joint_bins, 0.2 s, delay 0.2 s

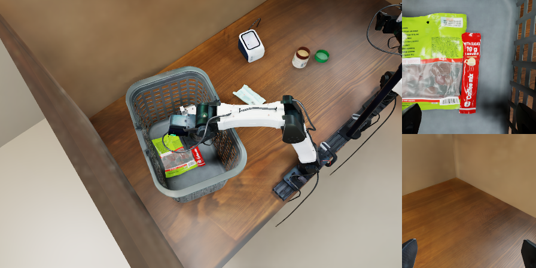R joints -41 27 19 -2 -1 0, 209 -432 243, 74 -65 -18, -66 -75 0, 95. L joints 47 117 110 -74 18 60, 331 529 173, 34 -10 -93, -26 -97 1, 79. Camera -71 844 1190, 35 -30 -89, -65 -76 0

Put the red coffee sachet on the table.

128 128 128 128 128 128 241 125 137 128 130 119 128 144
